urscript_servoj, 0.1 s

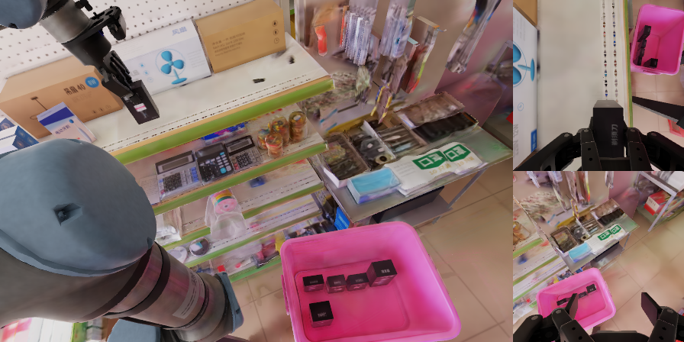R joints -71 -53 -112 -77 81 16, 375 -359 135, 50 0 -87, 1 -100 0, 88. L joints -47 -91 -78 -102 80 97, 479 495 113, 10 -14 -98, -82 -58 0, 35. Camera 79 -16 463, 52 30 -80, 30 -94 -16
servoj([-1.2424, -0.9178, -1.9570, -1.3355, 1.4106, 0.2739]) # right
rq_move(0) # right
servoj([-0.8234, -1.5880, -1.3646, -1.7830, 1.3978, 1.6928]) # left
rq_move(153) # left

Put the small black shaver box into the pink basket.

servoj([-0.8876, -1.5233, -1.4266, -1.7735, 1.3972, 1.6279]) # left
rq_move(255) # left
